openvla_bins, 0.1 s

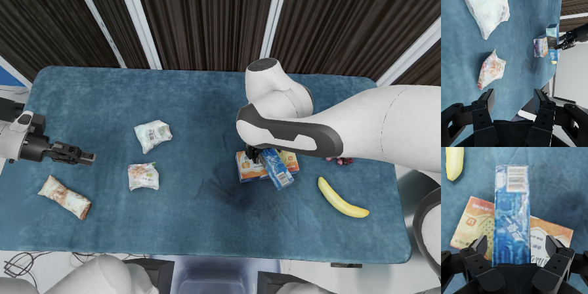R 153 26 818, 18 66 73, -88 43 -18, 79. L -389 36 743, 84 27 47, 53 -27 -80, 53. Camera 868, -1 -37 -93

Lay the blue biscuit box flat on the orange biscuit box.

127 121 115 128 128 128 236 128 128 128 128 128 128 160
